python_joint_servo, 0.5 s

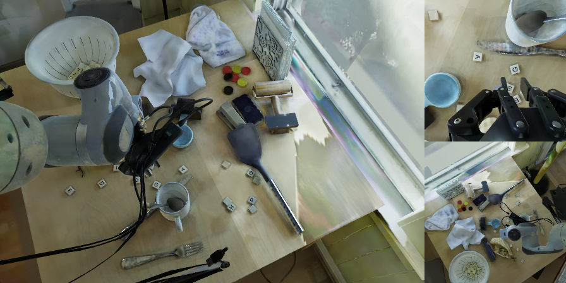R joints 3 27 9 -122 -30 145 -53, 552 96 76, 3 -20 -98, -100 -3 -2, 29. Camera 393 -240 897, 35 29 -89, 65 -76 1
arm.servo_j([0.060, 0.472, 0.156, -2.134, -0.527, 2.524, -0.931])
arm.gripper.move(0.029)

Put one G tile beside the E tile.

arm.servo_j([-0.170, 0.704, 0.193, -1.738, -0.365, 2.415, -1.360])
